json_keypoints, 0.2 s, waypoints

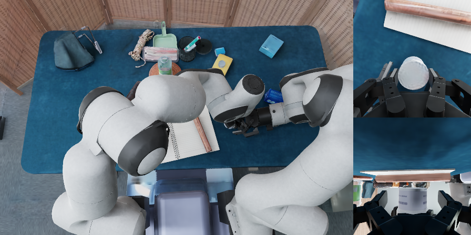R 343 -221 60, -3 94 -34, -100 -3 0, 85. L 343 -210 96, -1 0 -100, 89 45 -1, 50. Camera 19 35 1126, 32 -2 -95, -6 -100 0
{"right": {"points": [346.7, -333.6, 100.8, 395.8, -219.0, 60.6, 290.9, -222.2, 60.3]}, "left": {"points": [343.8, -209.9, 216.2, 374.3, -194.4, 96.0, 311.6, -225.9, 96.5]}}

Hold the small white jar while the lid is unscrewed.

{"right": {"points": [344.9, -333.4, 102.1, 393.9, -219.0, 61.2, 289.3, -222.0, 61.5]}, "left": {"points": [343.9, -209.9, 216.2, 356.5, -203.3, 96.1, 329.5, -216.9, 96.3]}}
